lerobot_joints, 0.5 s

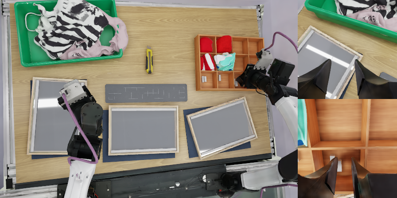R joints -11 114 79 -24 -6 -10, 452 -385 30, 51 0 -86, 0 -100 0, 25. L joints -10 79 40 10 -34 -19, 383 323 123, 80 43 -42, 48 -88 0, 41. Camera 304 199 864, 7 -18 -98, -2 -98 18
{"right_j1.pos": -11.4, "right_j2.pos": 114.1, "right_j3.pos": 79.4, "right_j4.pos": -24.1, "right_j5.pos": -5.8, "right_j6.pos": -10.2, "right_grip.pos": 26, "left_j1.pos": -10.4, "left_j2.pos": 79.2, "left_j3.pos": 39.7, "left_j4.pos": 9.7, "left_j5.pos": -34.3, "left_j6.pos": -18.8, "left_grip.pos": 44}

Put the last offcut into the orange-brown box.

{"right_j1.pos": -11.5, "right_j2.pos": 113.7, "right_j3.pos": 79.8, "right_j4.pos": -24.9, "right_j5.pos": -5.9, "right_j6.pos": -10.3, "right_grip.pos": 25, "left_j1.pos": -10.4, "left_j2.pos": 79.2, "left_j3.pos": 39.7, "left_j4.pos": 9.7, "left_j5.pos": -34.3, "left_j6.pos": -18.8, "left_grip.pos": 51}
